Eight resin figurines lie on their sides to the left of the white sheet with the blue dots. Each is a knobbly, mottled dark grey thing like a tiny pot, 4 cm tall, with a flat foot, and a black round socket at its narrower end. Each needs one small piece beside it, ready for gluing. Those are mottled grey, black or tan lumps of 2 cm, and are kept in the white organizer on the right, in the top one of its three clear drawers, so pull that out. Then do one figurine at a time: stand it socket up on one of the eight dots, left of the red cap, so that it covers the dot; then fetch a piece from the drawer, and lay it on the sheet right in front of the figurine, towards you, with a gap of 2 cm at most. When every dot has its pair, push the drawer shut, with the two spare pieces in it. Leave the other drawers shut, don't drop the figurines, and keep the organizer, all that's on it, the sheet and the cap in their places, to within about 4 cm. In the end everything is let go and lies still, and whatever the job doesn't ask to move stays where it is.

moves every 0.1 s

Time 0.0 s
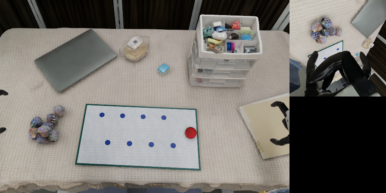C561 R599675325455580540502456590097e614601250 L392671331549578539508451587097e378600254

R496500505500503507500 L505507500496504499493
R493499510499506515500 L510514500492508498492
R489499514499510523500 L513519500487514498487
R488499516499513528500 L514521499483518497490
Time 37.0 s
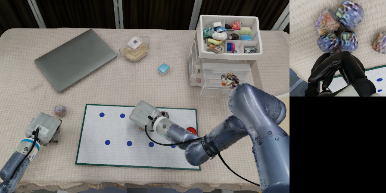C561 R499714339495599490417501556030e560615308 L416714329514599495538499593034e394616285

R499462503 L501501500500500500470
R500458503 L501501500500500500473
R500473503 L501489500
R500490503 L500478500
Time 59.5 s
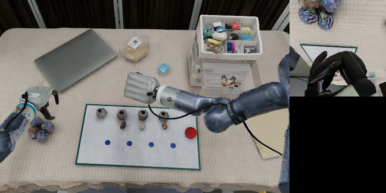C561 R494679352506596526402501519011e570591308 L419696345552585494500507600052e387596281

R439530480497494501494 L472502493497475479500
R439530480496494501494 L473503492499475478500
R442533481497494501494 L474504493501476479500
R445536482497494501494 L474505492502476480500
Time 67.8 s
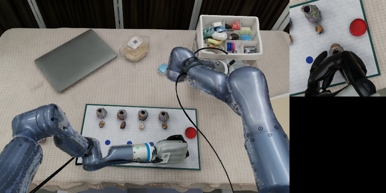C561 R570684373484590541593500536016e552608310 L527710321510591540596503471051e443625305

L500467504
R501501499 L500464503
R501502499500500500489 L500477504e489483507
R501502499500500500489 L499492504e493496501
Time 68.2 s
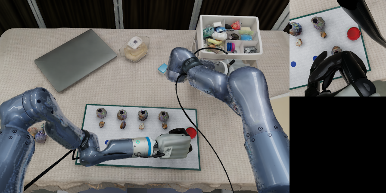C561 R570684373484590542593500536016e552608310 L527699322510591540596502472051e440617309

R501488499499500500489 L498501501
R501475498
R501461502
R500457502
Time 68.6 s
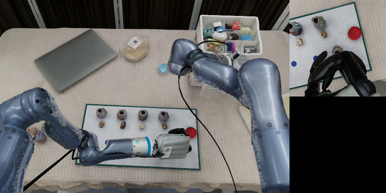C561 R571674372484590540593500536016e555602311 L527699322509591540596502472051e439617309

R500472503
R500489502
R499499501
R499498501
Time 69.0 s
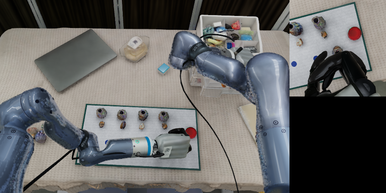C561 R571669372484590540593500536016e557598311 L527699322509591540596503472051e438617309

R499498501
R499498501
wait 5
R495489497500497500490 L488495500500499501500
R490478493500493499490 L476489500500498502500
R480482484500483498490 L457492501497494506500
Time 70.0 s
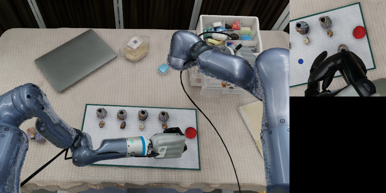C561 R567664370482590540590499544015e560595311 L520696321507591540596505473051e434613309

R471491476500475497490 L444497501495490510500
R467502469499469497490 L435501501494486513500
R468506468500467496490 L432501500493484513500
R472514464500466496490 L431501500491483510500
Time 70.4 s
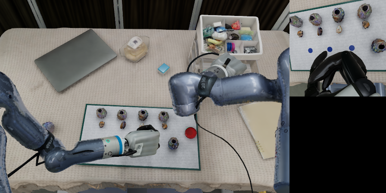C561 R552664359470591530562495578015e567592310 L495696321485594532598519490051e422603309

R474518463500466496490 L431501501491483508500
R478522462500466495490e507508498 L431501500492484505500
R479525462501466496490e504512499 L431501499492484502500
R481528461500466496490 L431501499492484498500
